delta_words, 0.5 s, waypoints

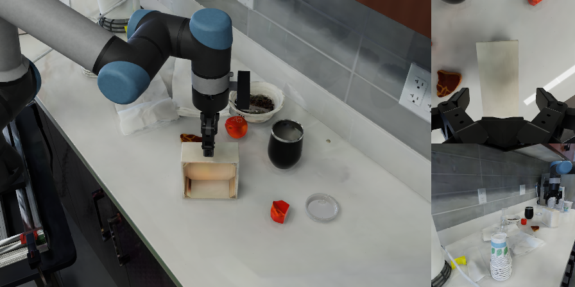R -10 746 776, -2 100 2, -5 2 -100, 85. Camera 925, 0 70 71, 100 0 0

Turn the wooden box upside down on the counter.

R away 4 tipnear 1 ccw 3 tipright 1 open 1
